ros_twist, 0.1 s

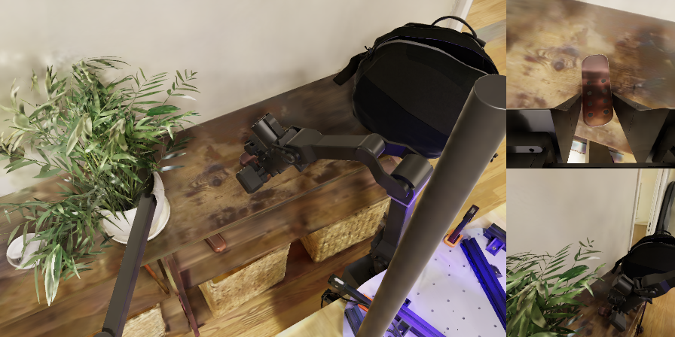R 384 128 61, 50 13 -85, 24 -97 -1, 40. Camera -234 492 1060, 51 -28 -81, -49 -87 -1

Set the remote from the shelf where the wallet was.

twist: {linear: {x: 0.018, y: 0.010, z: -0.062}, angular: {x: 0.00, y: 0.00, z: 0.00}}
gripper: {position: 0.000}
